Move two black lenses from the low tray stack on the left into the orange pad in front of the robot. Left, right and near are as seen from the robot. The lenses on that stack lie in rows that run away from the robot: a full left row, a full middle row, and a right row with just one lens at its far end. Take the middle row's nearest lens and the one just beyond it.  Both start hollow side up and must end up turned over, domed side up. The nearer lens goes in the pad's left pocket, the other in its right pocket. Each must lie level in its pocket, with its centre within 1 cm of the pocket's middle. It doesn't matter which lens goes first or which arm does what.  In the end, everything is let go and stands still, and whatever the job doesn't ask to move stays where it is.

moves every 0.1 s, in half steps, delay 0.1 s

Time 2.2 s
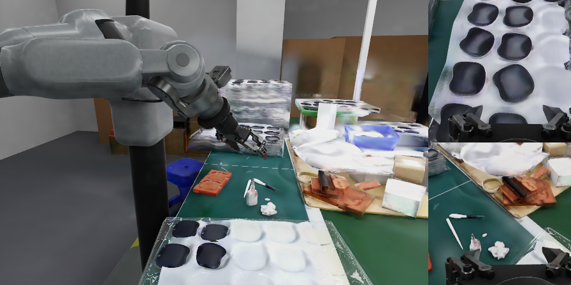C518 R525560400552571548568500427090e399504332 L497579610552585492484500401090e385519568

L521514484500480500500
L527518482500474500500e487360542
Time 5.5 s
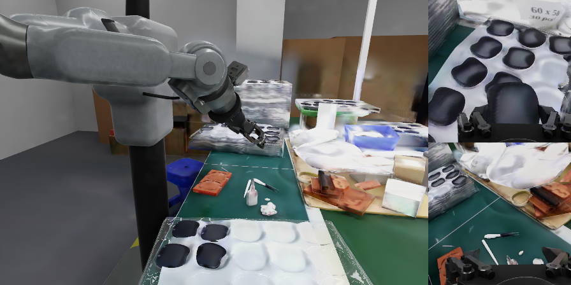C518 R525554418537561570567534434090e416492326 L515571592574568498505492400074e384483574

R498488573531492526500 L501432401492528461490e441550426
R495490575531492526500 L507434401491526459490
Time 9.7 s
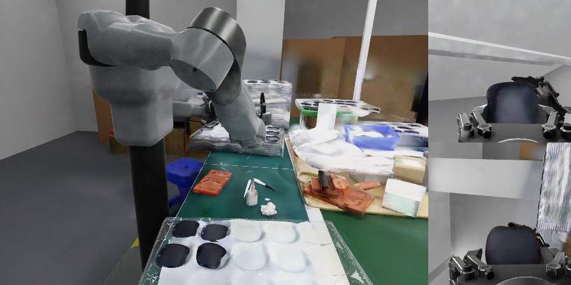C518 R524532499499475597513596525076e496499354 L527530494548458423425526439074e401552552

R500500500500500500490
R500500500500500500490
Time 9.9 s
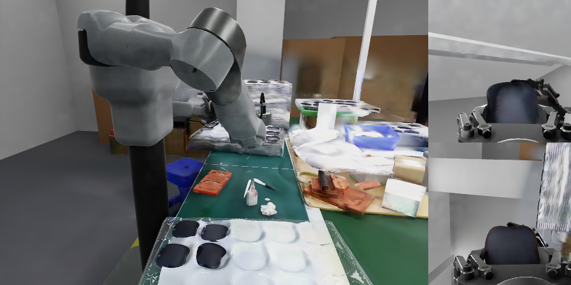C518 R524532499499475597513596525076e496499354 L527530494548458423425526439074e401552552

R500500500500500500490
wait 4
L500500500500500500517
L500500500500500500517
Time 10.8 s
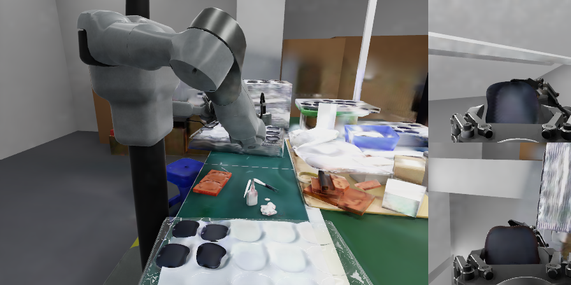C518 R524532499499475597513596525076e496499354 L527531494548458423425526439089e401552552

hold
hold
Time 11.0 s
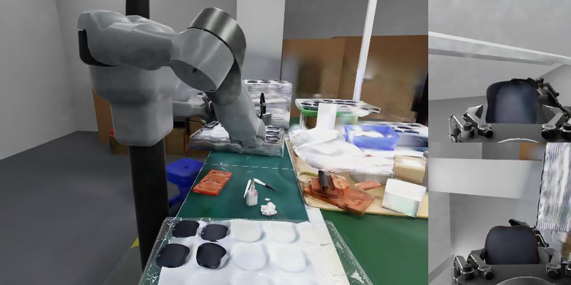C518 R524532499499475597513596525076e496499354 L527531494549458423425526439089e401552552

hold
L490506516
L482514532
R498506489494500494490 L471528560507494511500
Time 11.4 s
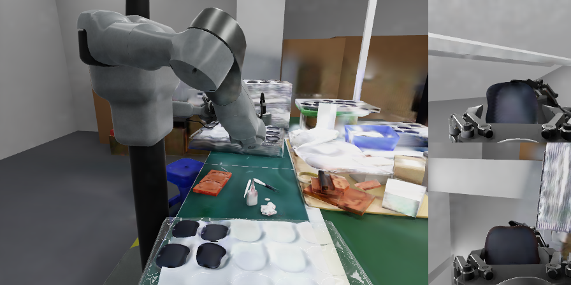C518 R524532499499475597513596525076e496499354 L525532497548458423425526439089e399550553

R495512479489500488490 L464536578511488523500e429442490
R490528463482498479490 L450540599516484533500e412416486
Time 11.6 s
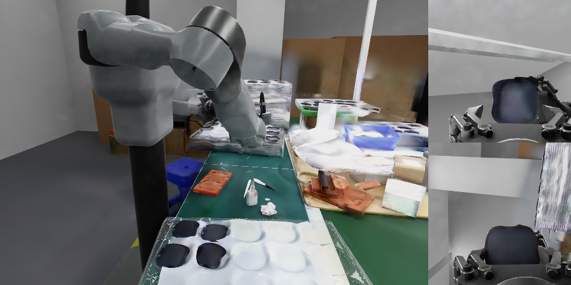C518 R523533497497478598517596522076e495497353 L522536504554465423425522437089e393545553

R484542454475498474490 L448536613518480538500
R478554448469498468490 L446540619522478540500
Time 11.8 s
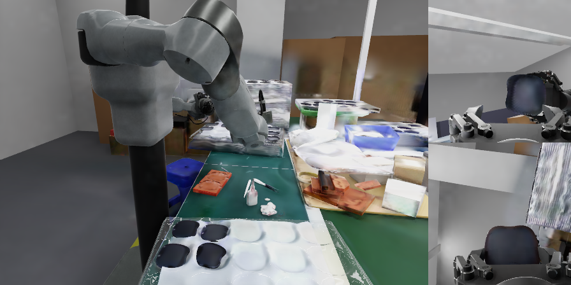C518 R521537493494487599525596514076e492493350 L517540516563477426427516433089e385535552

R471560445466498463490 L444538618520480539500
R468566446467498461490 L445540621520480541500
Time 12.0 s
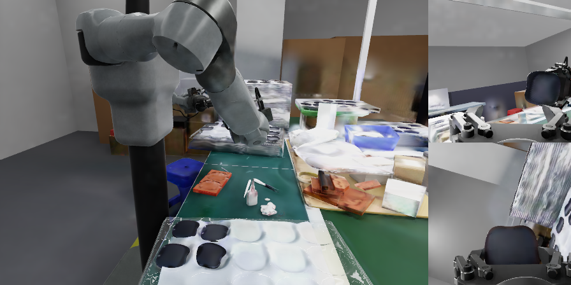C518 R517544488492500600538593503076e489489347 L511544527570491430430511429089e378524552

R467566448466496463490 L449542622520480541500
R467566450466496465490 L448542624520478539500e471388511
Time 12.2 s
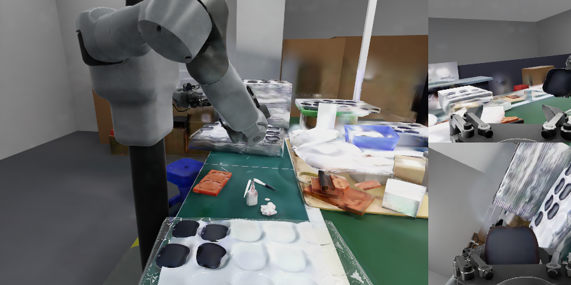C518 R514551483491513599550586493076e485485344 L506548539575506435434506425089e374513552

R468566453466498463490e452474466 L448540624520478539500e480392514
R465568456466498463490e454482469 L448544624520480541500
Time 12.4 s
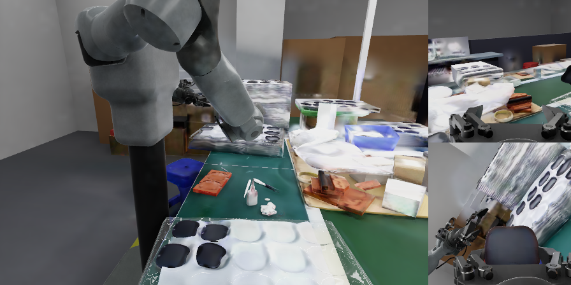C518 R510559479492527596562577484076e482482341 L501552552578521442440502420089e372503553

R462566457466496463490 L452542625520480541500
R463566461466496463490 L454544626520478541500
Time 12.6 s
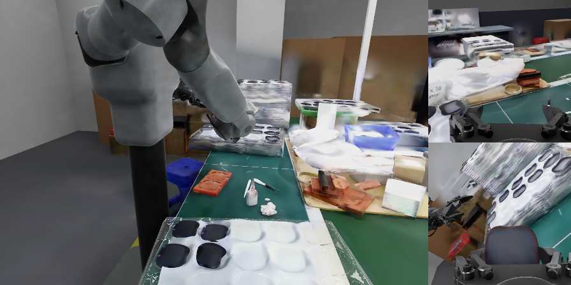C518 R507566475495539592572565476076e478480339 L496557564578536449445499416089e371495555

R462568463468496463490 L454546626520478541500
R459570466468496463490 L454548626520480541500
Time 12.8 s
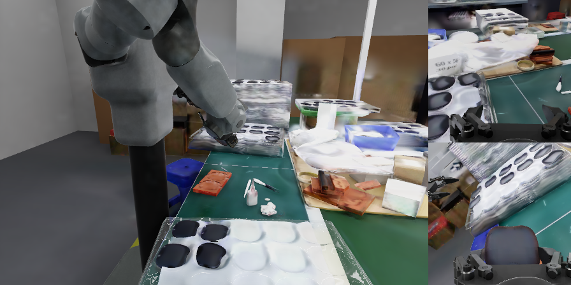C518 R504574471500550586581551470076e475479337 L491562576575551458453497412089e372489557

R461572467466496463490 L456550625520480539500
R459572473468494465490 L459554623520480539500e518490532
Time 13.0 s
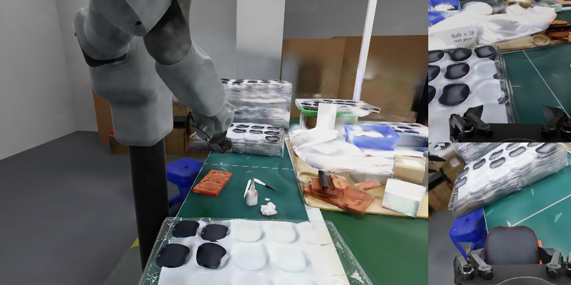C518 R501581467508560579587535465076e475478337 L487567589570563467459497409089e374485560

R457574477468494465490e518526509 L459558621520480541500e522506535
R458570485472494471490e531538515 L474550603517482531500
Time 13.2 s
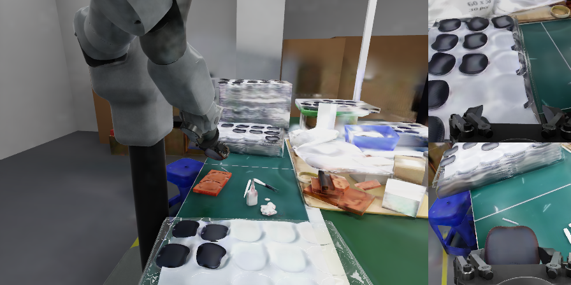C518 R499587464514566574591522464076e476479338 L483572598563573474465497406089e375484563

R458562494476496477490 L480548588514486526500
R469552498483496483490 L482540564509490518500
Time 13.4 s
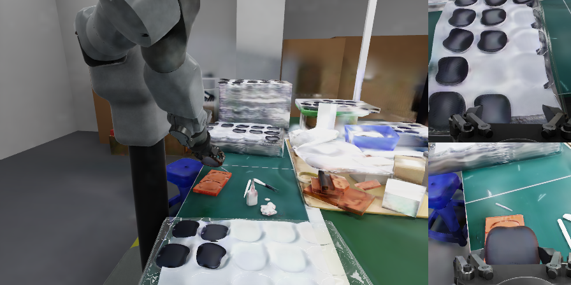C518 R497595462523572565593505463076e480483340 L480579610555582483472499404089e379484568

R470542506490496492490 L488532547505494510500e512530519
R483530505495498496490 L492522529502498505500e504536508
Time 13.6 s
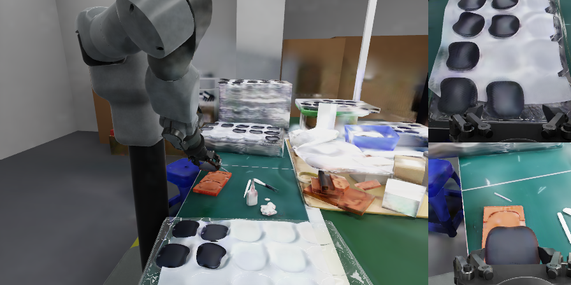C518 R494599463524574563593500464076e483487342 L478582615551585486474500403089e380486570

R489520502 L503512516
R496510499 L502506507
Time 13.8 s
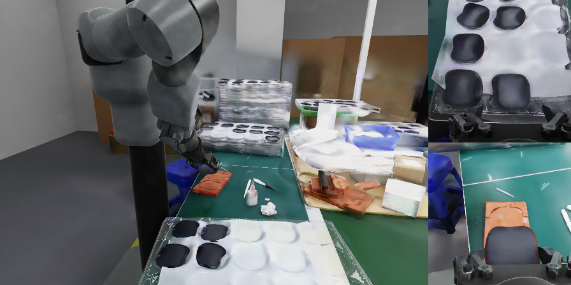C518 R493601463524574563593500464076e485489343 L479583616551585486474500403089e380488570

R499506497
hold
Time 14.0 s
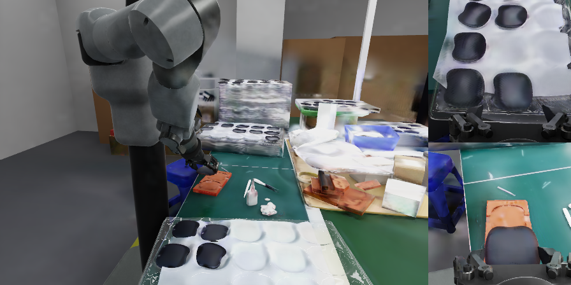C518 R493601463524574563593500464076e485489343 L479584617551585486474500403089e381488571

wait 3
R502508505 L510512495
R504516512 L520524490
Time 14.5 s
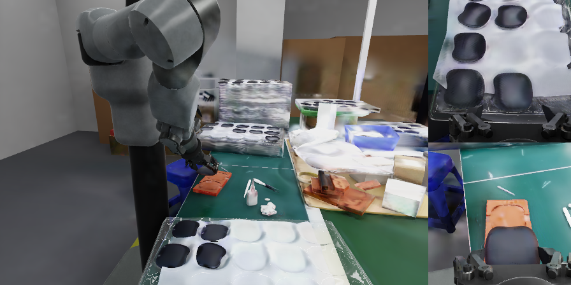C518 R493602463524574562593499464076e486490344 L479584616551585486474500403089e381489571

R506530519 L535544485500504500500
R505540523 L545558482
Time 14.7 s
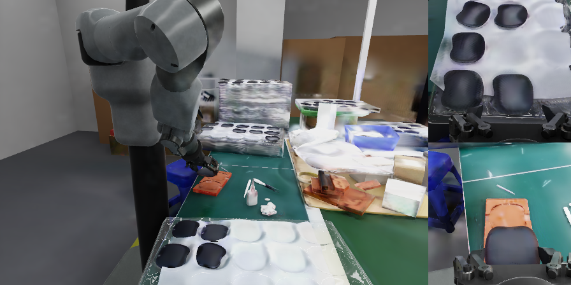C518 R493604464525574562593499464076e487491345 L481587615551585486474500404089e382490572

R502548518 L539554484
R500550513 L527544490
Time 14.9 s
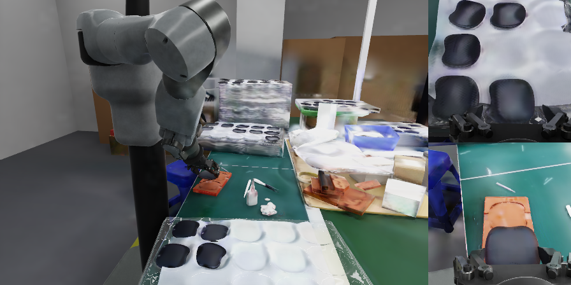C518 R494609466524574562593499464076e490496348 L487594613551585485472500404089e385494575

R500542506 L517532495
R501532504 L514524496
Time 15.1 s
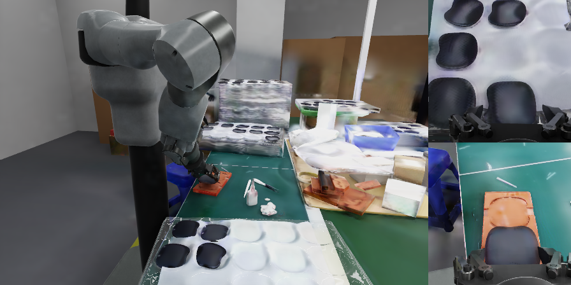C518 R494613467524574562593499464076e491499349 L488597613551585485472500404089e386496576

R501522503e497524501 L507516498
R501516503e494520498 L504510499
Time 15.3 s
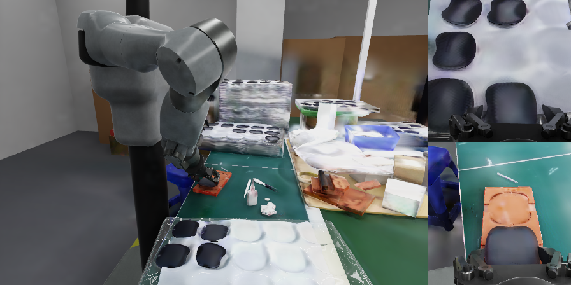C518 R494616467524574562594499465076e492501350 L490599612551585485472500404089e387497577

R500510500 L501502503500500500483
R500508500 L501498503500500500483
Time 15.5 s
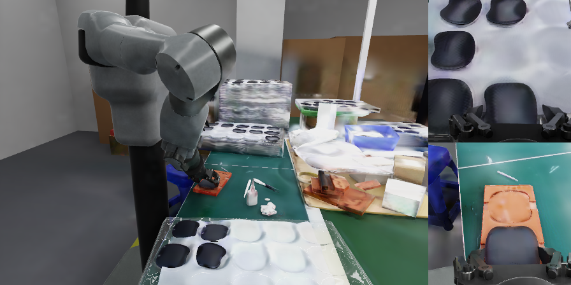C518 R494617467524574562593499465076e491503350 L490600612551585485472500404087e387498577

R503504499 L499496502500500500479
R503504499 L499498502500500500489
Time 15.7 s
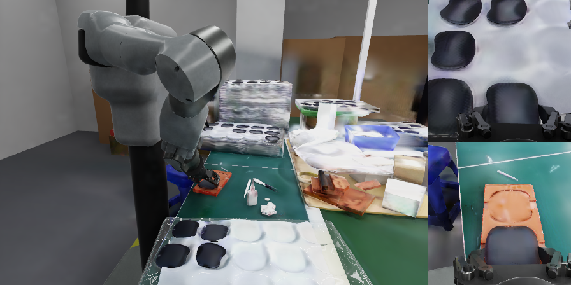C518 R494617467524574563593499464076e491503350 L490600612551585485472500404074e387498578

R503504499 L500498500500500500490
R503504499 L500498500500500500490
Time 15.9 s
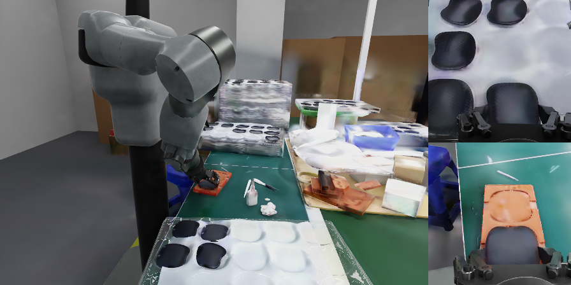C518 R494617467524574563593499464076e491503350 L490599612551585485472500404074e387498577

R503504499 L500498500500500500490
R503504499 Le497508497
R503504499 Le497508497
R503504499
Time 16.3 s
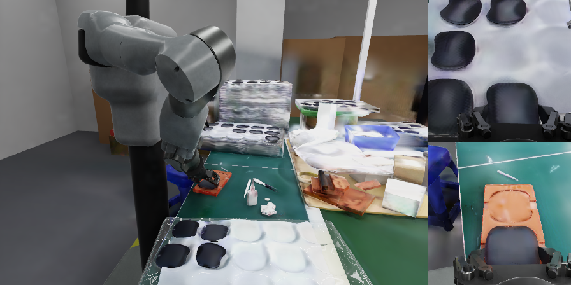C518 R494617467524574563593499464076e491503350 L490599612551585485472500404074e387498577

R503504499
R503504499
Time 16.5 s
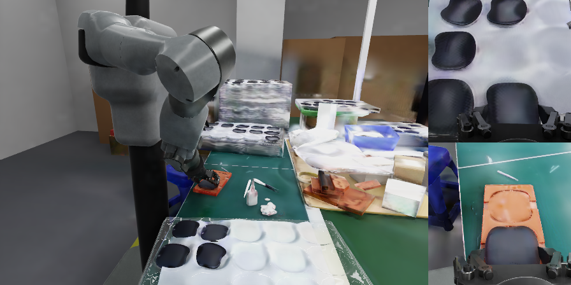C518 R494617467524574563593499464076e491503350 L490599612551585485472500404074e387498577

R503502499 L501484498
R504500499 L501470498
R504500499500502500515 L505446487498504495490
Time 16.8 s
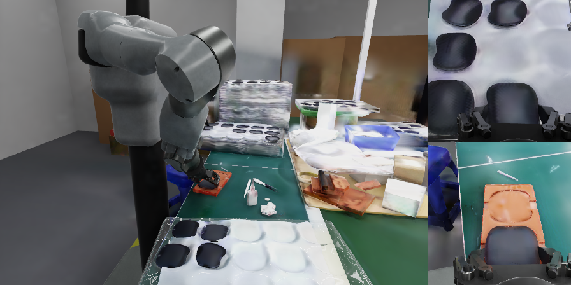C518 R494617467524574563593499464076e491503350 L490596612551585485472500404074e386497577

R504500499500502500515 L508430477495506490490
R503500499500502500512 L515418458492510480490
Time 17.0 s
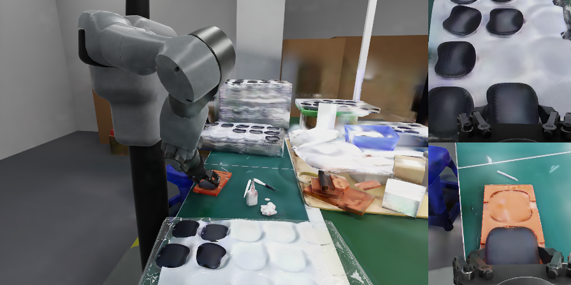C518 R494617467524574563593500464082e491503350 L491592611553583483470499404074e385496575

L519414441488514473490
R503480499 L521420429485514469490
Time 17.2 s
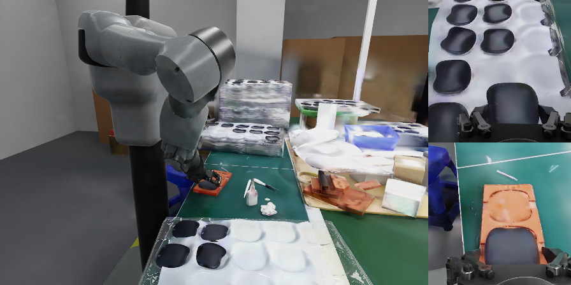C518 R494617467525574562593499464089e491503350 L492583606558578478466498406074e382495572

R504464499 L527426425487514470490e474530459
R509442503509502510500 L530434415487516470490e478540460
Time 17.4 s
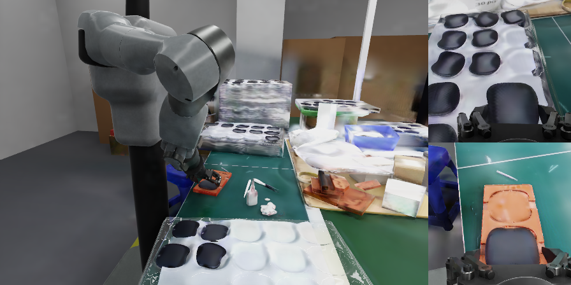C518 R494616467524574562593500464089e491502349 L494575598565570471462497408074e379497568

R513432505519502519500 L533436412485516469490
R532422501526506524500 L532442409485516469490
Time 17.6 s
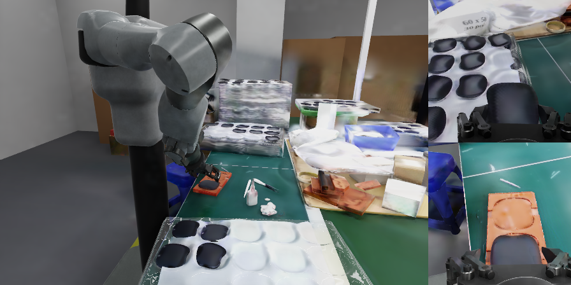C518 R493608469518572567593510464089e487496346 L498567588571559462455497411074e377501564

R539418499528508529500 L531446407485516469490
R547416500530508530500e441468456 L530450402485516469490
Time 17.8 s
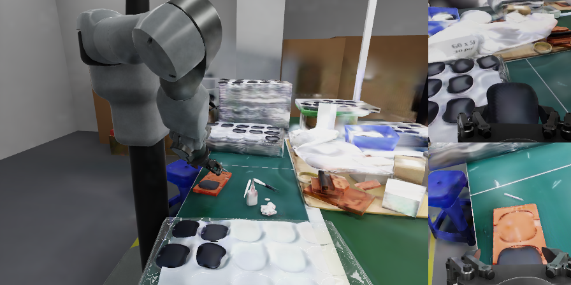C518 R494600469510566574590526465089e483492342 L501561579575549456450498413074e376505560

R551416501531508528500e451482466 L531454401485516469490
R552420502532508530500 L531456399485516469490
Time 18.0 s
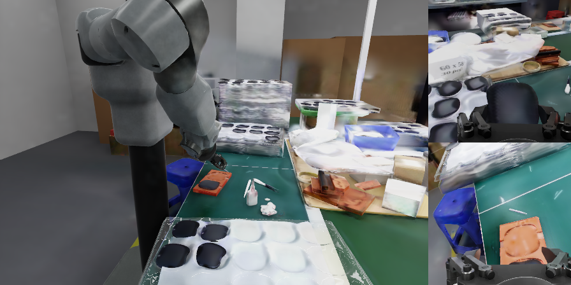C518 R497592470505558581585540467089e479489339 L504556569577539449445500416074e375509558

R552422503532508530500 L531456399485516469490
R553424506529508531500 L532458397485516469490
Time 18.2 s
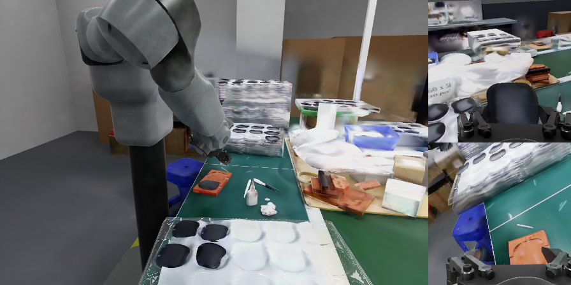C518 R500585471501551586581550469089e477489337 L507553562578530445442501419074e375513556

R548426508529506531500 L530460396485516469490
R549426511532506530500 L530460396485516469490
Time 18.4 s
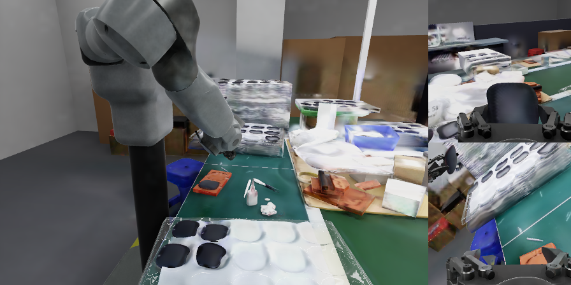C518 R506575472497538592571566475089e476489337 L510548549577516438437505422074e376519553

R545428511531506532500 L532462397483516469490
R542432515530504534500 L532464397483516469490e523546500
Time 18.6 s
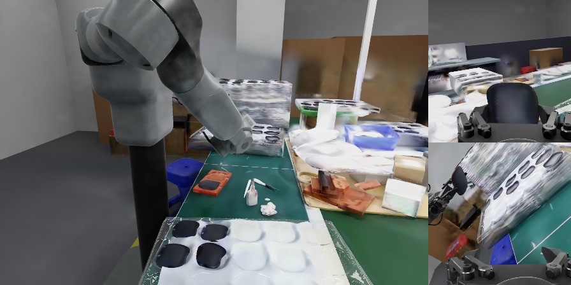C518 R509569473495530595564574480089e477490338 L513545542575508435434507425074e377523552

R543430517531504532500 L532466397485516471490e528544506
R541432521531504532500e519530513 L530468396487516472490
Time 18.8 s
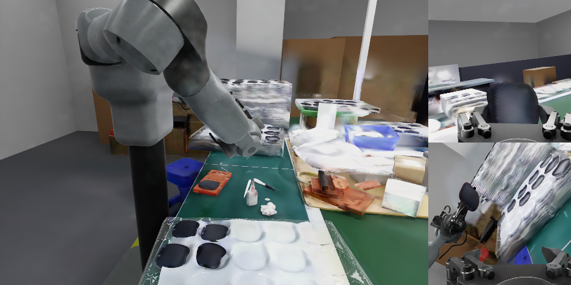C518 R514560475494515599552585491089e479492339 L517541529571493430431511429074e381530552

R539432522530504534500 L530468396485516469490
R538430526532506535500 L530468396483516469490
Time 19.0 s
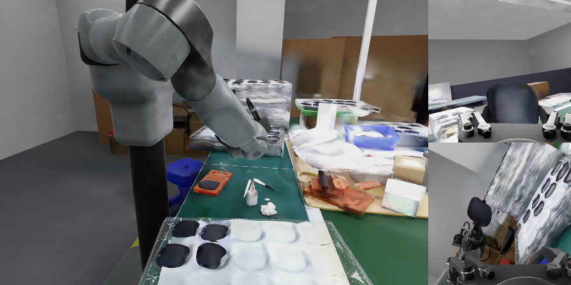C518 R517554477494506600544590497089e480494340 L519538521567486427429514431074e384534552

R535430527533504533500 L532470397483516469490e561568502
R524440528528502529500 L529476411486514474490e559560502
